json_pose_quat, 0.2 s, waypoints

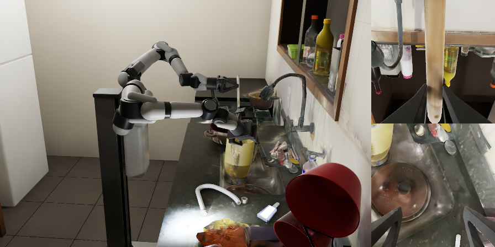R 556 -250 200, 51 44 -74, 85 -38 36, 70. L 506 5 373, 100 -3 -3, 3 100 -2, 17. Base. Camera 424 -1651 785, -9 94 -34, 100 9 0
{"right": {"position": [0.556, -0.250, 0.200], "rotation": [0.028, -0.750, -0.554, -0.361], "gripper": 0.070}, "left": {"position": [0.506, 0.005, 0.373], "rotation": [0.695, 0.003, 0.719, -0.019], "gripper": 0.017}, "base": [0.000, 0.000, 0.000]}

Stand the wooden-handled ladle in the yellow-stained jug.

{"left": {"position": [0.505, 0.003, 0.342], "rotation": [0.697, 0.015, 0.716, -0.019], "gripper": 0.000}}
